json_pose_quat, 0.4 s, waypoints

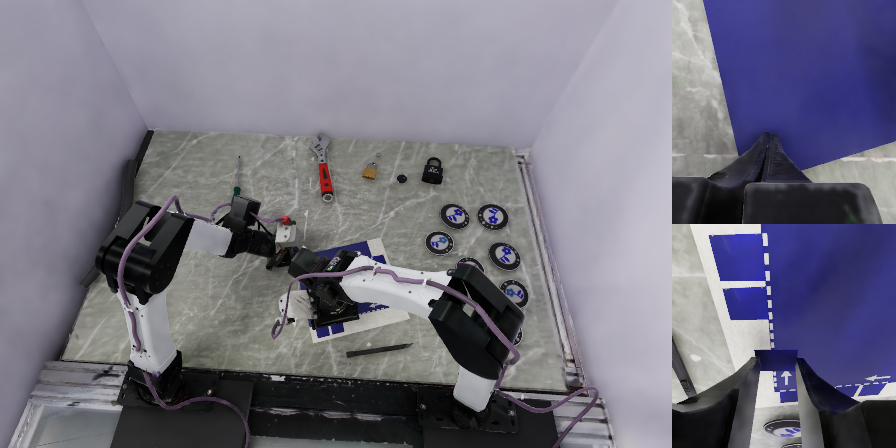R 186 -48 47, 6 9 -99, 95 31 9, 28. L 319 61 20, 2 -92 -40, -100 -2 -1, 0. Camera -133 -42 920, 53 3 -85, 6 -100 1
{"right": {"position": [0.186, -0.048, 0.047], "rotation": [0.002, -0.586, -0.808, -0.055], "gripper": 0.028}, "left": {"position": [0.319, 0.061, 0.020], "rotation": [0.382, 0.597, -0.586, 0.393], "gripper": 0.000}}

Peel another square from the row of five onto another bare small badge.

{"right": {"position": [0.293, -0.109, 0.078], "rotation": [-0.026, -0.582, -0.809, -0.084], "gripper": 0.000}, "left": {"position": [0.313, 0.073, -0.001], "rotation": [0.370, 0.632, -0.578, 0.360]}}
